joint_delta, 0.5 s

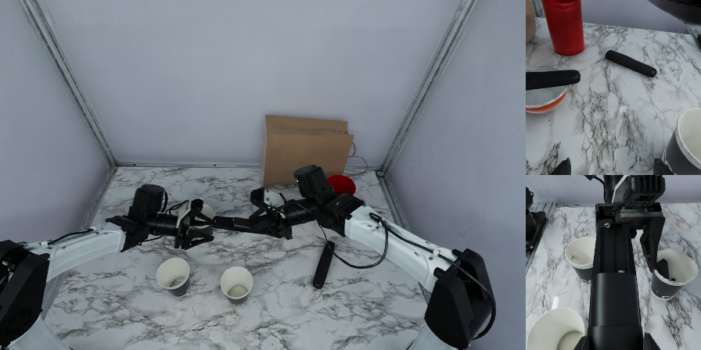R joints 37 101 84 -23 -46 -30, 303 -25 253, 1 90 -44, 100 -1 -1, 33. L joints -23 100 59 3 56 27, 333 104 172, 9 -93 -35, -99 -12 8, 54. Camera -88 -29 853, 68 -2 -73, -1 -100 2

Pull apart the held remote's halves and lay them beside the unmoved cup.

R500500500500500500467 L463525392997565244501
